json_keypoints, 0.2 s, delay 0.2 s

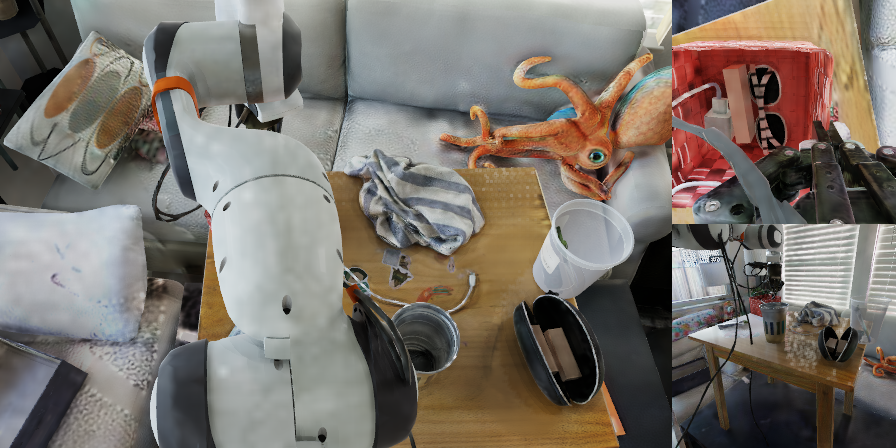R 673 276 84, -9 -1 -100, 100 -2 -9, 3. Camera 143 24 800, 53 13 -84, 25 -97 1
{"arm": {"points": [683.5, 276.5, 203.8, 661.2, 275.9, 85.3, 684.5, 275.5, 83.3]}}

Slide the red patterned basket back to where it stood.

{"arm": {"points": [661.9, 274.7, 201.7, 641.1, 274.8, 83.1, 661.0, 274.3, 81.3]}}
